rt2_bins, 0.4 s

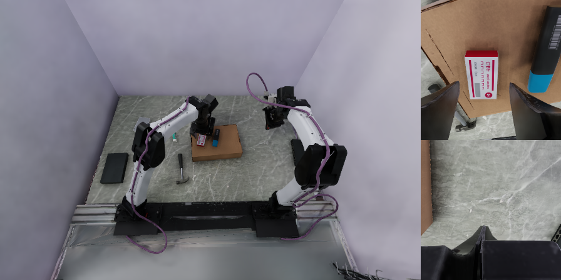R 371 -301 161, 45 11 -89, 22 -98 -1, 0. L 354 23 100, 23 -6 -97, -20 -98 1, 61. Camera -124 5 855, 52 -3 -86, -2 -100 2

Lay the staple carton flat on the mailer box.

0 128 128 128 128 128 128 255 116 165 149 129 129 128 80
